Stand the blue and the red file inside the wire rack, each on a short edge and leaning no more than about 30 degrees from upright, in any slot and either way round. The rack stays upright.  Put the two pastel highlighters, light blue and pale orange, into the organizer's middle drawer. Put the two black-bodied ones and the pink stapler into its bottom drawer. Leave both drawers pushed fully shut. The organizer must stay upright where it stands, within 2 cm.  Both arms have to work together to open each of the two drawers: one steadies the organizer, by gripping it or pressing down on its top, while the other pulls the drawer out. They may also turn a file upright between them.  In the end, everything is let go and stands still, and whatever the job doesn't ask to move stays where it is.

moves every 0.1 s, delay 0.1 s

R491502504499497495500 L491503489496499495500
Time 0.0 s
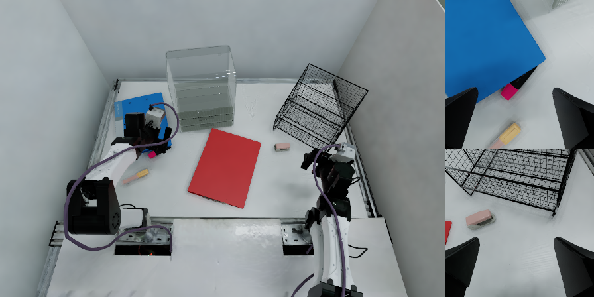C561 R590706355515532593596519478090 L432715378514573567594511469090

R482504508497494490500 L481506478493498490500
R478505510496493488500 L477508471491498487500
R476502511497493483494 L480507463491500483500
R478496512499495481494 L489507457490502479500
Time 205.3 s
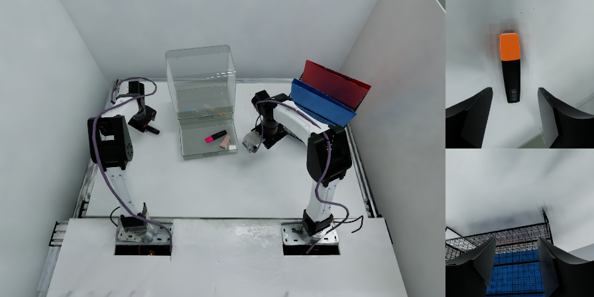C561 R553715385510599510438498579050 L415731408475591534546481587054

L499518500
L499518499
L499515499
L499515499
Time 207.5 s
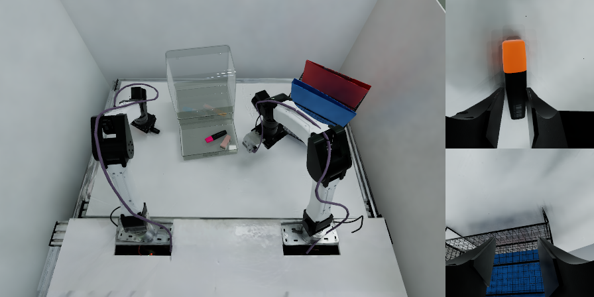C561 R553715385510599510438498579050 L415738408475591533545480587024

L500499500500500500489
L500499500500500500489
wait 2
L500498500
L500497500
L501489498
L502480497
L510466490502499498490
L517452483505498496490
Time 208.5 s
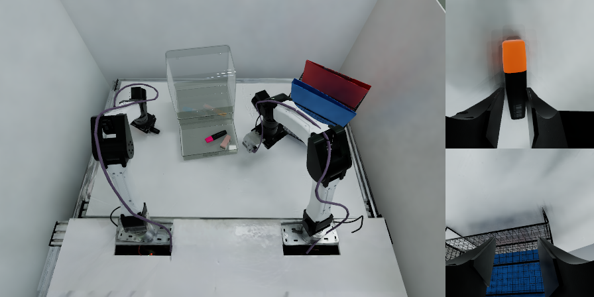C561 R553715385510599510438498579050 L415738407475591532545481587024

L526447477508498495490
L533448473510498494490
L540458472509499494490
L532475480506500495490
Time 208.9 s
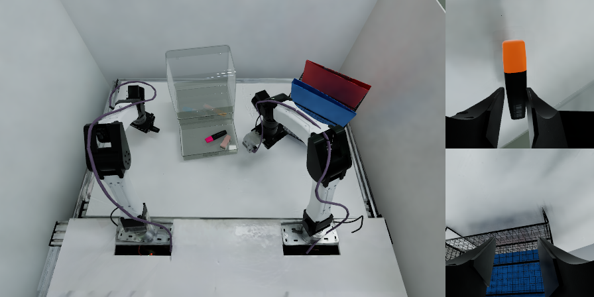C561 R553715385510599510438498579050 L420724400477589539541473587024

L531481479504499496490
L531481477504498497490
L537478470504497497490
L531477477504498498490
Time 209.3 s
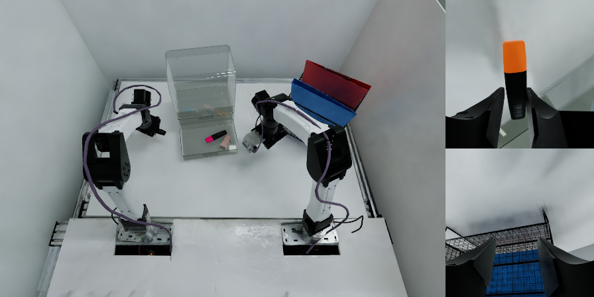C561 R553715385510599510438498579050 L430721393480589540539469587024

L529477479503496500490
L528482478500493502490
L533485471497492503490
L527487475497494503490
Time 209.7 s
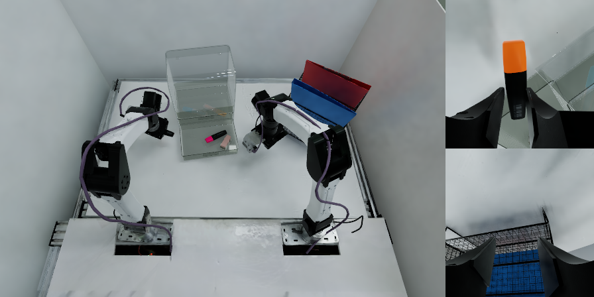C561 R553715385510599510438498579050 L440717388480589541536468587024

L526485481497493503490
L527484488497491504490
L535482491496490504490
L544490494495492504490
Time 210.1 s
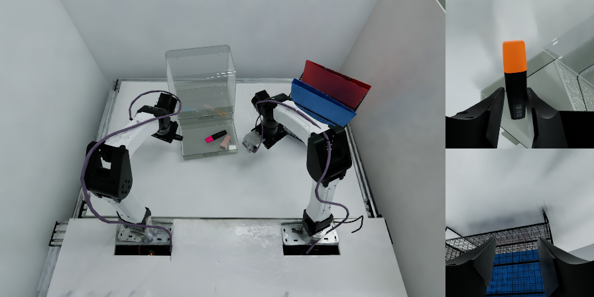C561 R553715385510599510438498579050 L451713384478590538532470590024

L542500494493492505490
L538505495492492506490
L524502495495494506490
L523506497496495506490
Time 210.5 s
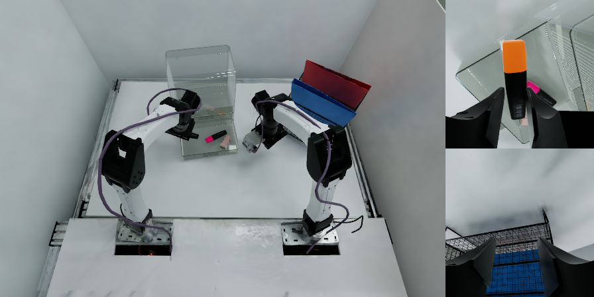C561 R553715385510599510438498579050 L466715385475592531528476593024

L523510498497496506490
L523511501497497506490
L521521500498498505490
L512523497498499504490
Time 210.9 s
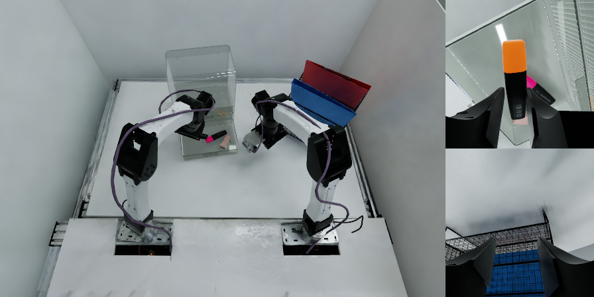C561 R553715385510599510438498579050 L474720386473592528526479594024

L505519498499499504490
L501519498500500504490
L499520496500500504490
L497520495500501504490
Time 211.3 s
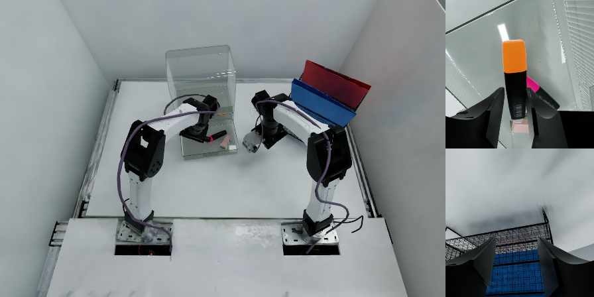C561 R553715385510599510438498579050 L474725386472592526524481595024

L497518496500501504490
L498512497501501503490
L498510497501501503490
L497510497501501504490
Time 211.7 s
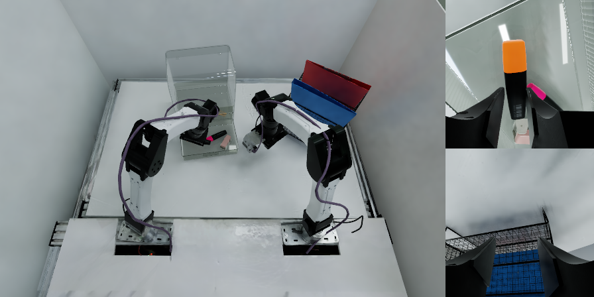C561 R553715385510599510438498579050 L474730386472592526523481595024

L496510497500501504490
L496510497500502504490
L495511496500502504490
L495509496500501504490
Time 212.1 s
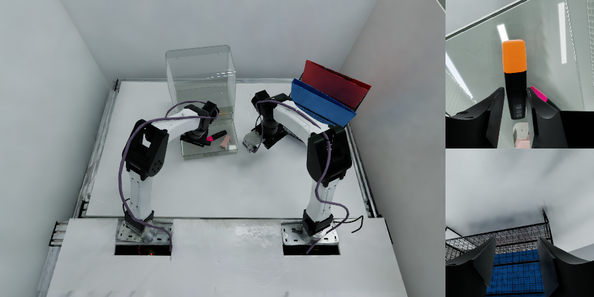C561 R553715385510599510438498579050 L474732386472592526523480595024

L495506496500501504490
L496503497500501504490
L496502497499502504490
L496502496499502504490
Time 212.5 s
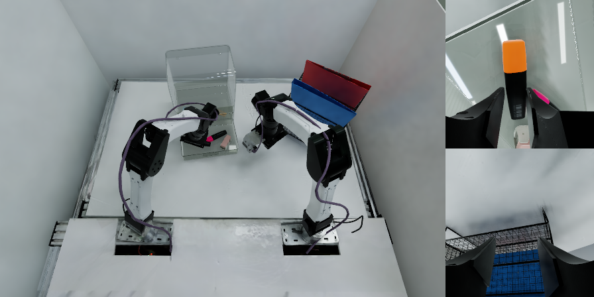C561 R553715385510599510438498579050 L474733386472592527523479595024

L496502496499502505490
L496502496499501504490
L496502496499501504490
L498502495498501503490
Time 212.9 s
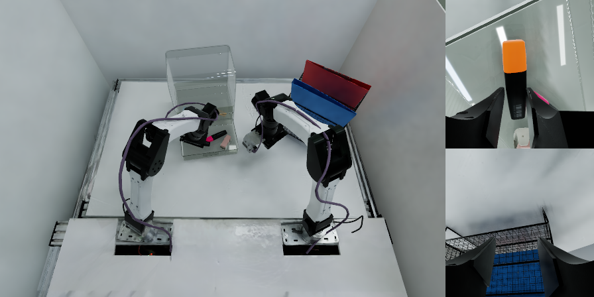C561 R553715385510599510438498579050 L473733386470591528524479595024

L499501496
L500501496
L501500498
hold
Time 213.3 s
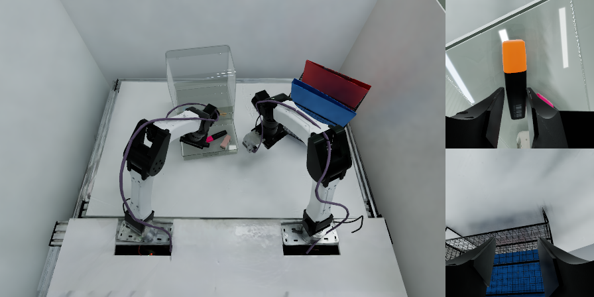C561 R553715385510599510438498579050 L473734385468591526525481595024

L501498501
L501498501
L502498502
L502498502
L502498502
L502498502
L502498502
L502498502
L501499501
